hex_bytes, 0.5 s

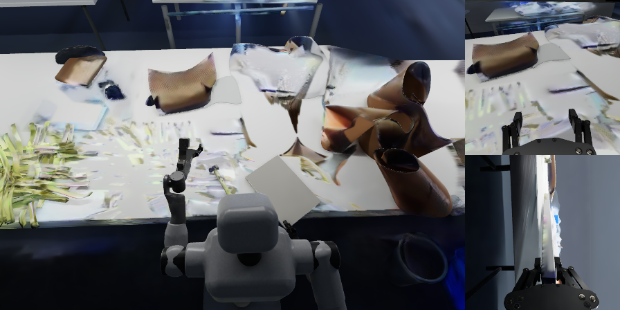R 247 1263 427, -42 8 90, -1 -100 9, 21. L -207 1036 744, 12 29 95, 99 0 -12, 72. Camera 1282, -1 83 55, 100 1 0

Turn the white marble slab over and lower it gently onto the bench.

7FF80380080C81580EFFF800800800800800800000
